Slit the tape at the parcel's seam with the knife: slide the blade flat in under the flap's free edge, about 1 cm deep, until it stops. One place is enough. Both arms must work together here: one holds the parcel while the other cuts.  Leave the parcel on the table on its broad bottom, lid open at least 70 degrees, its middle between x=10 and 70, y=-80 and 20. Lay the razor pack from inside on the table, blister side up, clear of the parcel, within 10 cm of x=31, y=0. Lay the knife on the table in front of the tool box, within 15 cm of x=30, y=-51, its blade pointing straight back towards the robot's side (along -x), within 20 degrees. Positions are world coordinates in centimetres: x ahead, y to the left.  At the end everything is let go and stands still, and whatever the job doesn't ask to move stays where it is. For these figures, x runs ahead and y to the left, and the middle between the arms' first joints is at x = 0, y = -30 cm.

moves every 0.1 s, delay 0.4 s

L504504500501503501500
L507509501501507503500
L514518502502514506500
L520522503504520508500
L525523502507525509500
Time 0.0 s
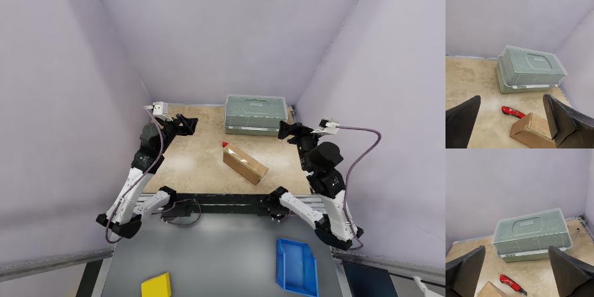C562 R571623345501494600595531501091 L464639362538504592585458467091

L530522500508529510500
L532521499509531510500
L533519498510532510500
L532520498511532510500
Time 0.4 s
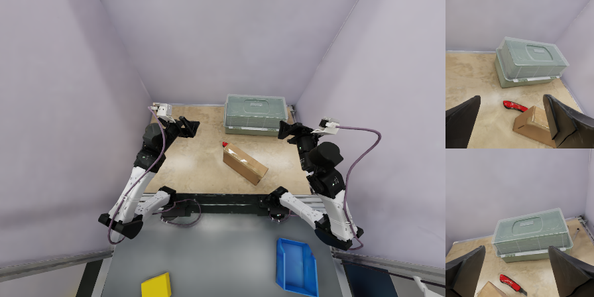C562 R571623345501494600595531501091 L466646363546509589583461461091

L531522498511532510500
L529519496512532509500
L528519497512532509500
L526520497512532509500
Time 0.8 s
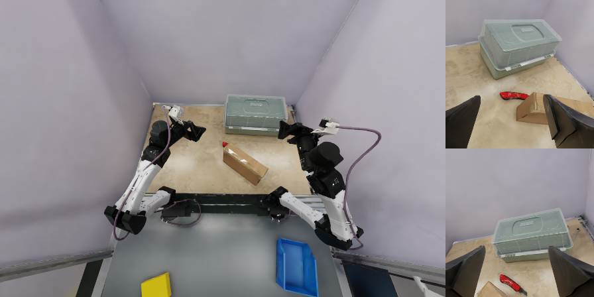C562 R571623345501494600595531501091 L475657365565514575574468441091

L524520497512532509500
L522516497512532509500
L520511497513532508500
L519506496513532508500
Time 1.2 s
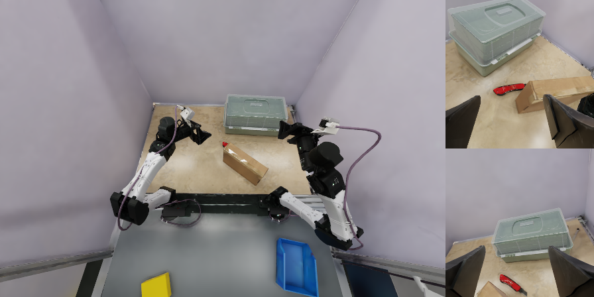C562 R571623345501494600595531501091 L483666366581519555558476422091

L518509494511532508500
L517512492509533509500
L515515491507533509500
L515516488506533509500
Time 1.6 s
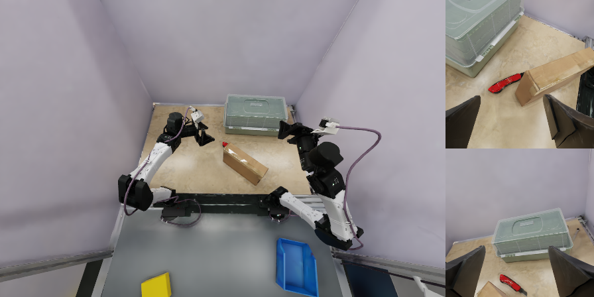C562 R571623345501494600595531501091 L489675367591526533537485408091

L514516485504534508500
L513516483503534508500
L511514481502532507500
L508510478500526504500
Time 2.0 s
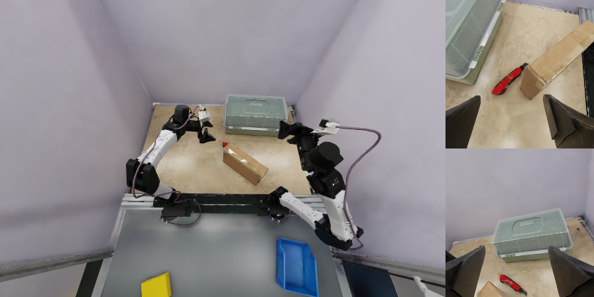C562 R571623345501494600595531501091 L493680370593534512514495401091

L506507475499522503500
L504502478498519502500
L506500483499518502500
L506502485498516502500
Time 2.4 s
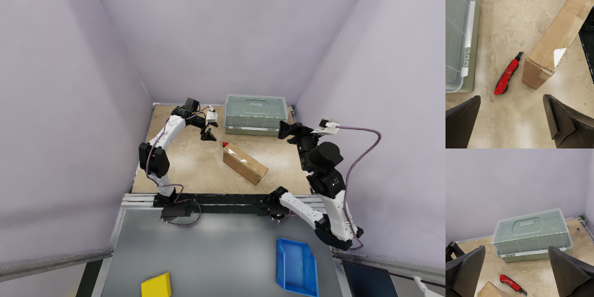C562 R571623345501494600595531501091 L497686373589545489487501401091

L505505484497516503500
L503505485497515504500
L502502486498512503500
L500500485497508502500
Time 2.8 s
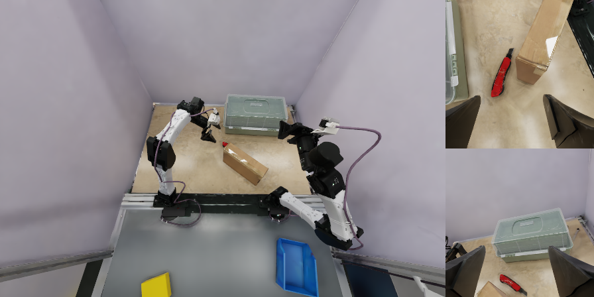C562 R571623345501494600595531501091 L499688371584549476471503404091

L499497484496505501500
L500495487496503500500
L501494489497503499500
L502494490497502499500
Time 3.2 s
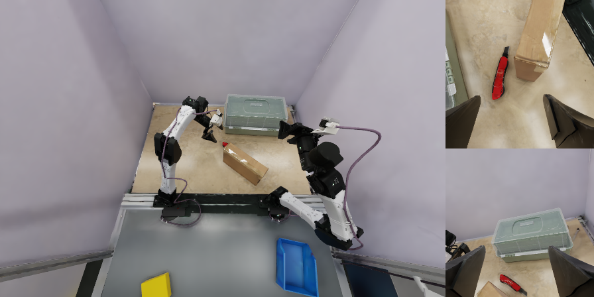C562 R571623345501494600595531501091 L500691371579552467460503408091

L502495491497502499500
L502496493497501499500
L502497496
L501498499
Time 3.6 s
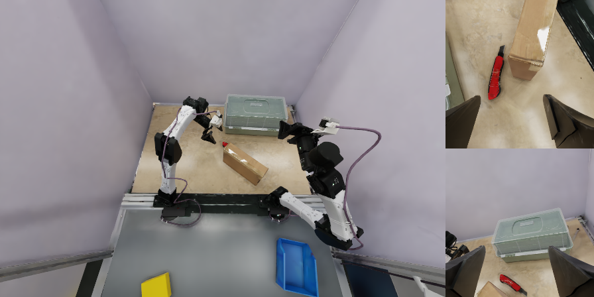C562 R571623345501494600595531501091 L500691369577553465458501409091

L502499500
L502499500
L502499501
hold
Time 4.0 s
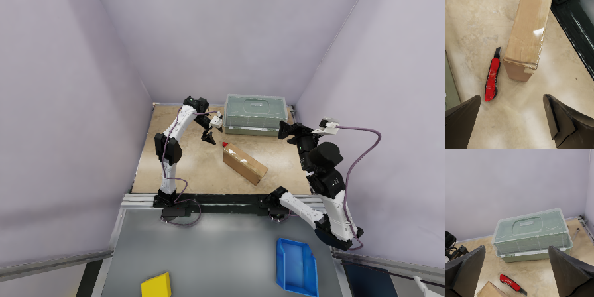C562 R571623345501494600595531501091 L500690367576553463457499410091

hold
hold
hold
hold
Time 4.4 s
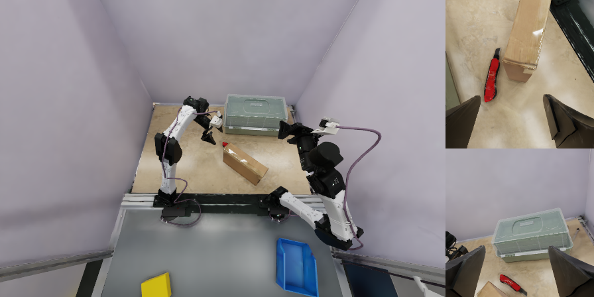C562 R571623345501494600595531501091 L500690367577552462457499410091

L505506497501501500500
L510511492501503500500
L518521485501506500500
L524526478500507500500
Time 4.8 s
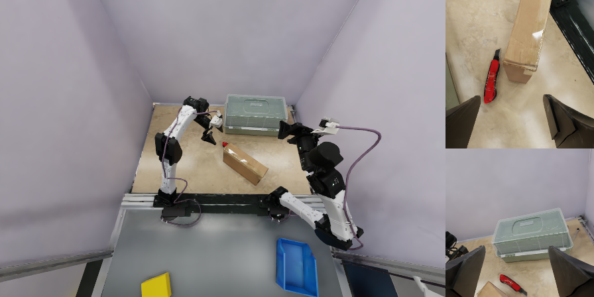C562 R571623345501494600595531501091 L500690367577551462457499410091

L520520482501506499500
L518516485502505499500
L515509490503504498500
L513509490503504499500
L512509489502504499500
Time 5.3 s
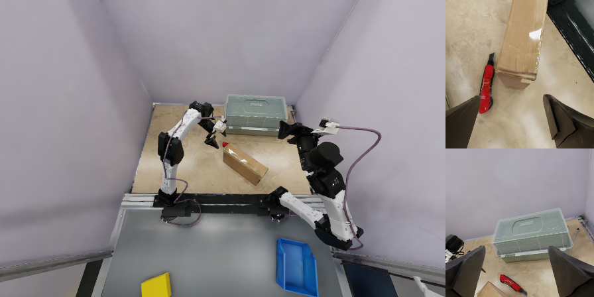C562 R571623345501494600595531501091 L506697362574551456451497413091

L511509489501504500500
L508510491500503500500
L506509492500503500500
L505511493
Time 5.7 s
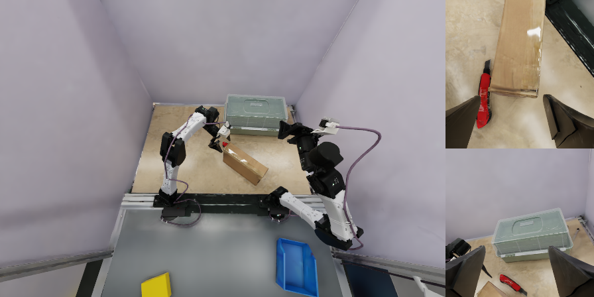C562 R571623345501494600595531501091 L511702359572551453446499416091

L504511493499503501500
L504512493499504501500
L504511493499505501500
L504509493499506501500
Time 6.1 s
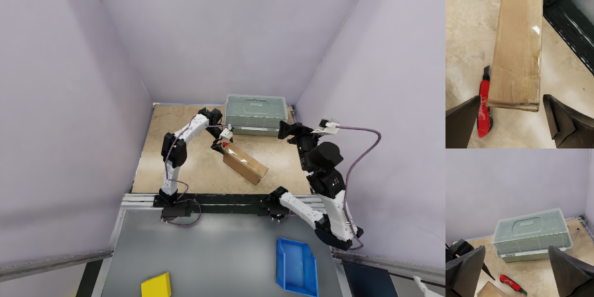C562 R571623345501494600595531501091 L514703357571551451443501418091

L502504494500505501500
L501500495500503501500
L498499495
L498499496
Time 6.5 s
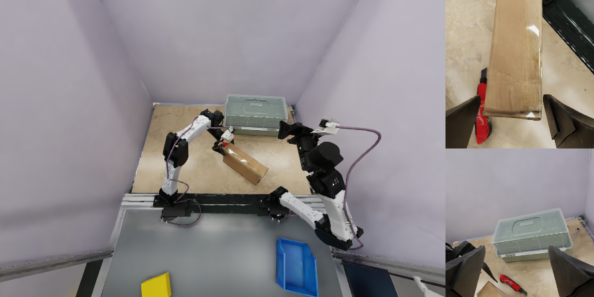C562 R571623345501494600595531501091 L515706356569550449440500420091

L498499497
L498499497
L498499497
L499499498
